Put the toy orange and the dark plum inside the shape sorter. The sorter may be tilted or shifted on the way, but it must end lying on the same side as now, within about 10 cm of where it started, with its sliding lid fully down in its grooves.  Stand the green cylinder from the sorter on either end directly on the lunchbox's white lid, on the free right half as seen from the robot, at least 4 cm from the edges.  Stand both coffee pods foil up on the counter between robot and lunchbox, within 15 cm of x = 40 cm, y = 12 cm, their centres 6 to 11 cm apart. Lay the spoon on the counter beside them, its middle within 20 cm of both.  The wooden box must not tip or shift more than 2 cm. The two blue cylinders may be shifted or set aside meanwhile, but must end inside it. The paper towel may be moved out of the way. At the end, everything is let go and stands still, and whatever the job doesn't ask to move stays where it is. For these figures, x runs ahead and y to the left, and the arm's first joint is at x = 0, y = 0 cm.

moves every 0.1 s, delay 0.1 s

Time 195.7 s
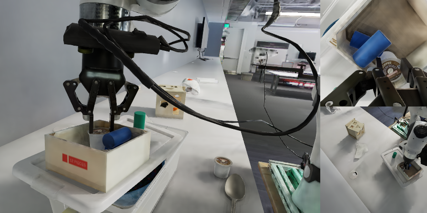C517 R467542343499599489406496467038e583448371

R498502498500500499516
R498502499500500499508
R498501499
R498501499
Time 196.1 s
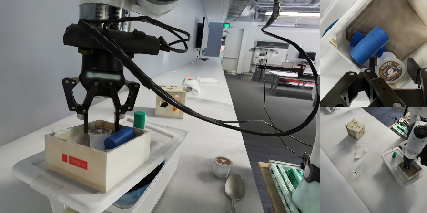C517 R467542343500599489406496467054e583448371

R497501499
R497500499
R498500499
hold
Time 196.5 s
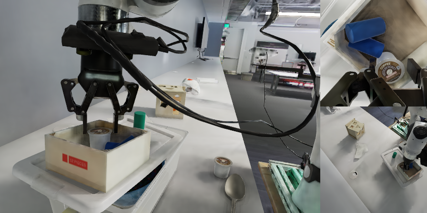C517 R467542342500599489406496467054e582449372

hold
R502499500
R502499501
R502499501
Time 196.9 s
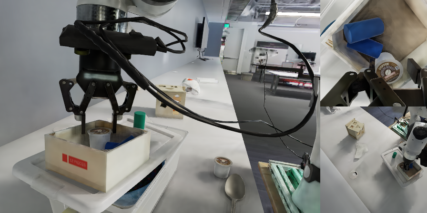C517 R466542342500599489406496467054e582449372

hold
hold
hold
hold
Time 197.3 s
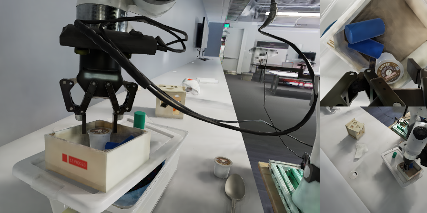C517 R467542342501599489406497467054e582449372

hold
R500503501
R500505501
R500508501
R500510500
R500509500
R500506500
R500504501
